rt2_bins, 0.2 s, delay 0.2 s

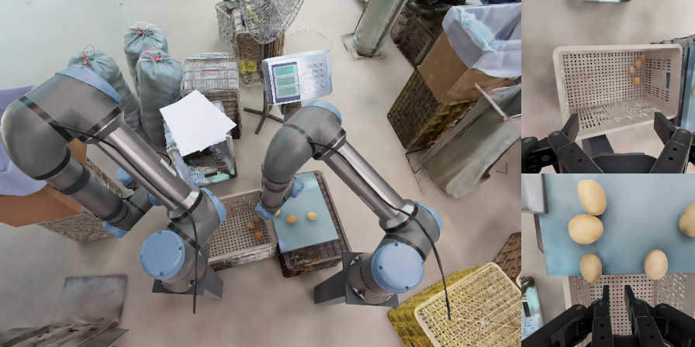R 420 25 433, -1 -1 -100, -96 -27 1, 20. L 304 430 589, 8 -29 -95, 26 -92 30, 87. Camera -138 46 1708, 47 2 -88, 5 -100 1

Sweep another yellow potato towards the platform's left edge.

0 147 101 126 131 129 127 197 128 128 128 128 128 128 1
